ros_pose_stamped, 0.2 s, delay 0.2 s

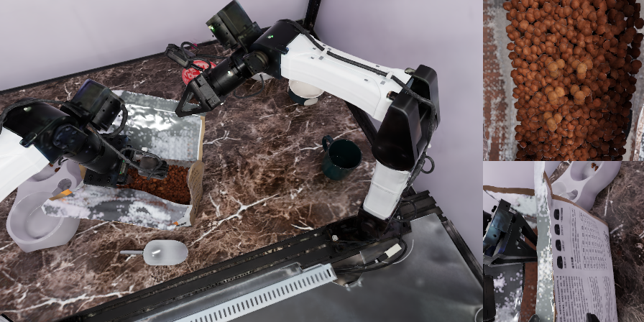R 321 -47 260, -4 85 -52, 65 -38 -66, 31. L 254 101 183, 5 -21 -98, -88 45 -14, 28. Camera -72 -34 790, 41 -15 -90, -32 -95 1
right_pose: {position: {x: 0.3214, y: -0.0468, z: 0.2599}, orientation: {x: -0.815, y: -0.310, z: -0.155, w: 0.465}}
right_gripper: {position: 0.0310}
left_pose: {position: {x: 0.2540, y: 0.1013, z: 0.1826}, orientation: {x: 0.515, y: -0.851, z: 0.102, w: 0.035}}
left_gripper: {position: 0.0282}

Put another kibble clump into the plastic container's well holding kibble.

right_pose: {position: {x: 0.3198, y: -0.0453, z: 0.2603}, orientation: {x: -0.813, y: -0.314, z: -0.155, w: 0.465}}
left_pose: {position: {x: 0.2567, y: 0.0934, z: 0.1817}, orientation: {x: 0.511, y: -0.849, z: 0.132, w: 0.020}}
left_gripper: {position: 0.0283}
